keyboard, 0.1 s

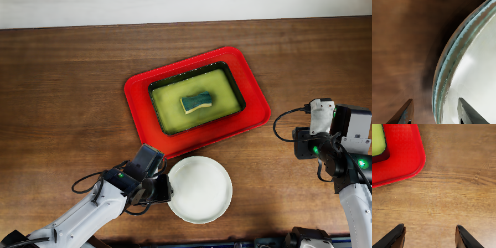R 286 715 254, -3 83 56, 100 0 6, 42. L -62 854 132, 37 93 5, 92 -37 13, 38. Camera 889, 0 93 37, 100 0 0

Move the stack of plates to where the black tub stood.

R> x1 L> x1
